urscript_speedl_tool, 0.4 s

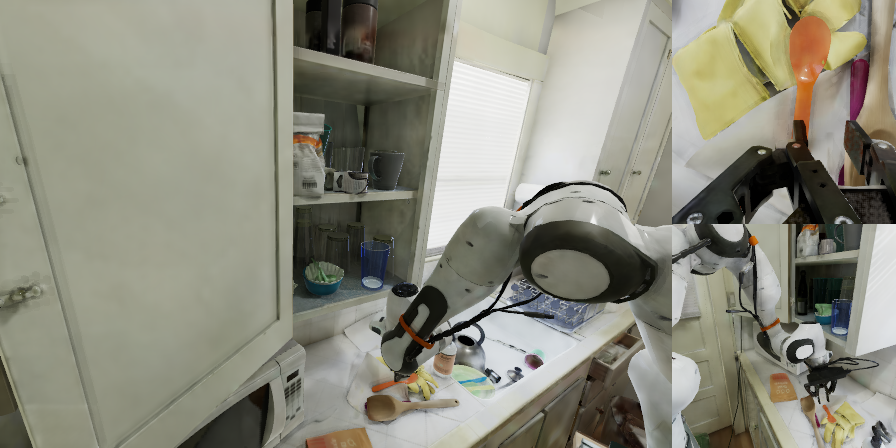R 220 666 693, 8 97 22, 15 21 -97, 34. Camera 943, 1 26 97, 100 -5 0

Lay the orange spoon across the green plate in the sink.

speedl(in_tool([0.002, 0.001, 0.008, 0.00, 0.01, 0.00]), a=5)
rq_move(157)
